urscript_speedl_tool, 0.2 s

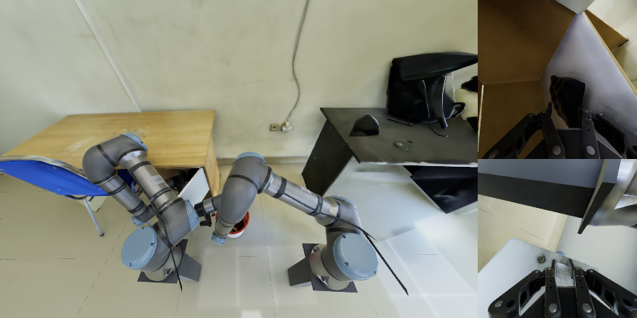R -353 773 307, -93 24 -27, -14 -93 -34, 32. L -431 904 698, 41 52 75, -25 85 -46, 53. Camera 548, -2 72 70, 100 3 0

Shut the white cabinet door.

speedl(in_tool([0.000, 0.000, 0.000, 0.00, 0.00, 0.00]), a=5) # right
rq_move(255) # right
speedl(in_tool([0.016, 0.018, -0.176, -0.20, 0.00, 0.00]), a=5) # left
rq_move(103) # left
